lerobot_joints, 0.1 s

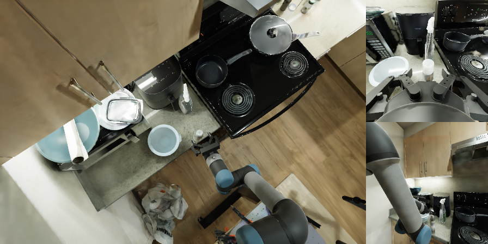R joints -199 -60 127 -212 -88 -1, 638 -74 198, 78 -24 -58, -29 -96 1, 85. Camera 592 99 1371, 14 -13 -98, -65 -76 0
{"j1.pos": -199.4, "j2.pos": -60.0, "j3.pos": 126.7, "j4.pos": -211.6, "j5.pos": -88.1, "j6.pos": -1.5, "grip.pos": 100}

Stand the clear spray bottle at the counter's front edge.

{"j1.pos": -203.7, "j2.pos": -67.2, "j3.pos": 127.1, "j4.pos": -204.0, "j5.pos": -77.5, "j6.pos": -9.1, "grip.pos": 100}
